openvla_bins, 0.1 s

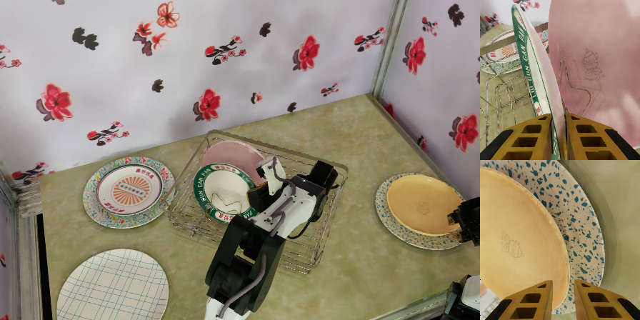R 527 167 1083, -14 33 93, 31 91 -27, 16. L 32 80 1069, -66 -13 74, 72 -39 57, 9. Camera 964, 0 -68 -73

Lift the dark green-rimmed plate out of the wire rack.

129 125 122 128 128 128 44 128 128 128 129 129 128 0
